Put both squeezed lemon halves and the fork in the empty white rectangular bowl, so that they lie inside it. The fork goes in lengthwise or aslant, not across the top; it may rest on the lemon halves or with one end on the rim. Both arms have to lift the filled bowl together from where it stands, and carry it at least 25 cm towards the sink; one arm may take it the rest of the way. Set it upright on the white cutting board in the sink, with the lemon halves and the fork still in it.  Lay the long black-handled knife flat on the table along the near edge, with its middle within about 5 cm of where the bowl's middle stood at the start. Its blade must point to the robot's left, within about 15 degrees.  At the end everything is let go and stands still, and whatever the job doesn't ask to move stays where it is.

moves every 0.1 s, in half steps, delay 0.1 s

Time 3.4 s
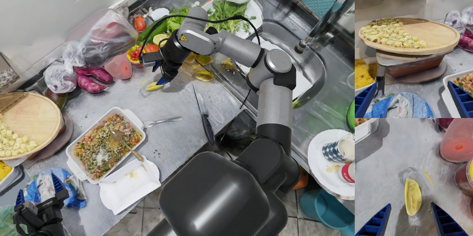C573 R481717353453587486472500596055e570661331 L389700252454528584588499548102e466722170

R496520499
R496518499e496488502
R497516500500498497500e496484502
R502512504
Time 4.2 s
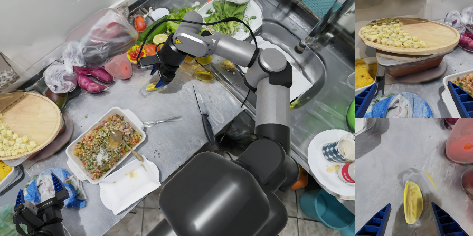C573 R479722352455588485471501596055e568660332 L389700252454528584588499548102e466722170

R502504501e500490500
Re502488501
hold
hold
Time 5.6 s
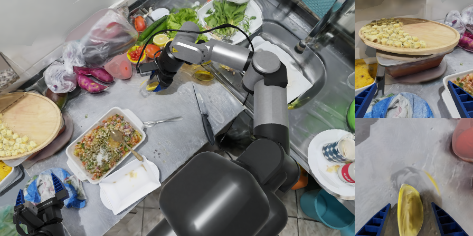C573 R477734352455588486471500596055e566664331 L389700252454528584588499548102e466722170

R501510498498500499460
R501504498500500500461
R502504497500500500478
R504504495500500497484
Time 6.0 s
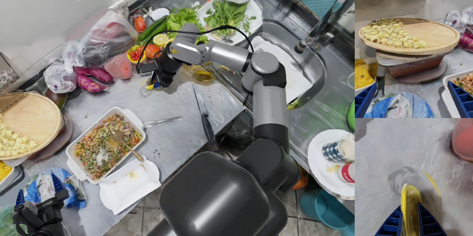C573 R477735353454588487471499596018e565665331 L389700252454528584588499548102e466722170

R502504497500500497484
R502504497498498499484
R502480497
R501456496
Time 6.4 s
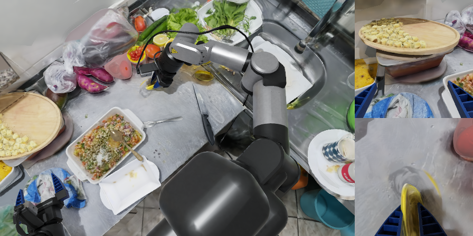C573 R478734352456588485470501595018e565664331 L389700252454528584588499548102e466722170

R494436491
R489428482502502501490
R485438467501502498490
R483446455
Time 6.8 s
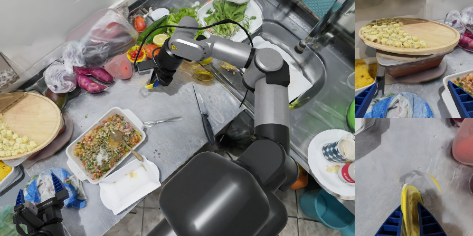C573 R477723347457589485472502596018e566659332 L389700252454528584588499548102e466722170

R484456448502500497490
R485460447e492464501
R481466441501500498490e490464500
R483470443501500496490
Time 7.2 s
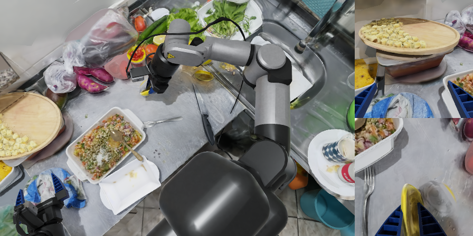C573 R474716336459590486473503596018e564654332 L389700252454528584588499548102e466722170

R481474439501500496490
R479478437
R483484435501500498490
R483488435500500497490
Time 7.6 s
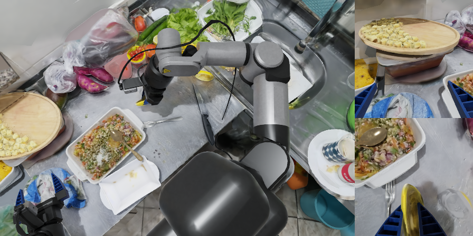C573 R471712323462591486475505597017e561651332 L389700252454528584588499548102e466722170

R481492434500498497490e472476497
R481496434501500498490e471472496
R483496435502500497490
R481496434
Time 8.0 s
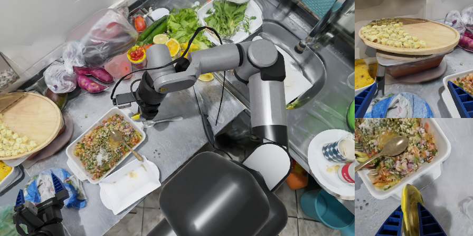C573 R468712309465592486476506597017e555648331 L389700252454528584588499548102e466722170

R481496434501500498490
R481498434500500497490
R481498434
R481498434500500497490e456474485
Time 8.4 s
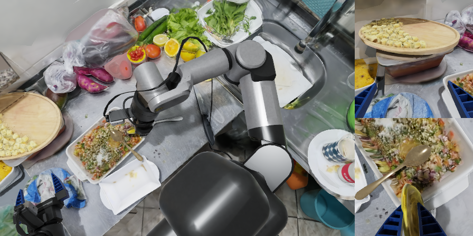C573 R464712296467593485477507597017e546646329 L389700252454528584588499548102e466722170

R483496433e453470483
R482496437501500498490
R481498434501498498490
R481498434501500498490
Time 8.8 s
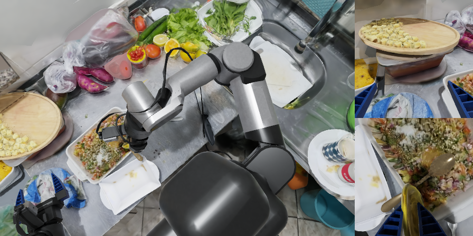C573 R461713282469594485478508597017e537643326 L389700252454528584588499548102e466722170

R481496434500500497490
R483496435e451476469
R483498435500500497490e452472464
R482498437502502497490
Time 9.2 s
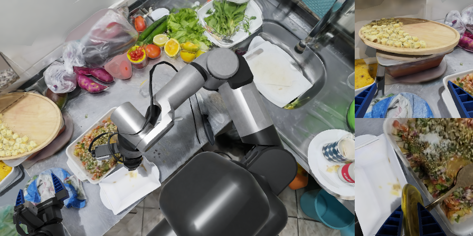C573 R458713269472595485479509597017e527641320 L389700252454528584588499548102e466722170

R482496440
R485496449501500498490
R487498461
R491498478
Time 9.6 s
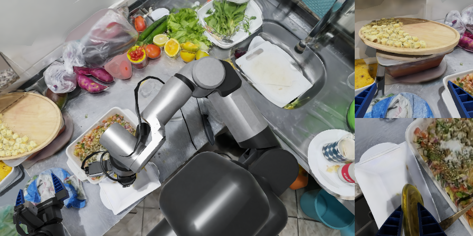C573 R456713258474595485480510598017e519639314 L389700252454528584588499548102e466722170

R493496482e491480486
R491496481498502499490e490478483
R491496481
R492496484
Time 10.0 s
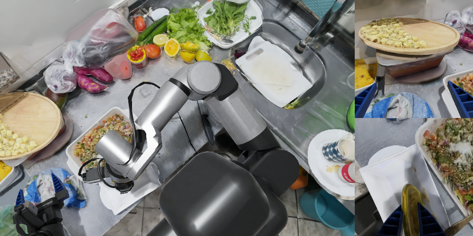C573 R455713254475596485481510598017e516637311 L389700252454528584588499548102e466722170

R493496485
R492496487
R494496488
R495496486
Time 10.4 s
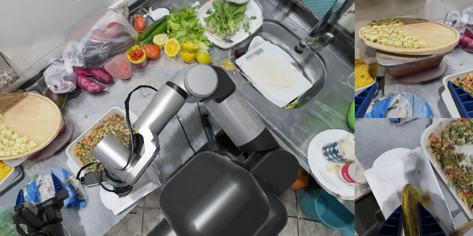C573 R454713252475596485481510598017e515636309 L389700252454528584588499548102e466722170

R494496488
R493496492
R494496498
R496496499
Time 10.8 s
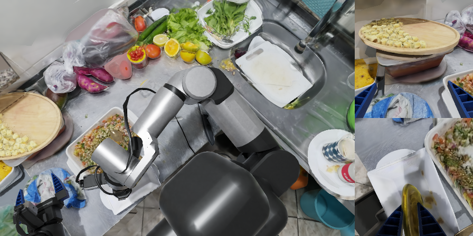C573 R454713250475596485480510598017e513637308 L389700252454528584588499548102e466722170

R496496499
R496496499
R496496499
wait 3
R495520496
R490542493
R494560491
R494564491
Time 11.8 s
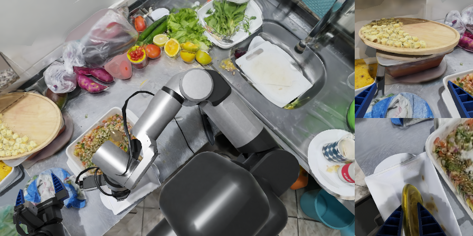C573 R451719249473595485480510598017e512639307 L389700252454528584588499548102e466722170

R499562494
R502558497
R503546500
R504536498
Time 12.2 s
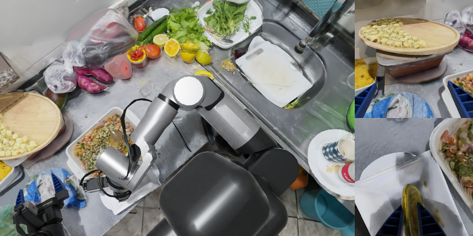C573 R450730248474595485480510598017e510645306 L389700252454528584588499548102e466722170

R503520500498502499514
R503508500498502499514e500514503
R503504500498500499511
R504502498
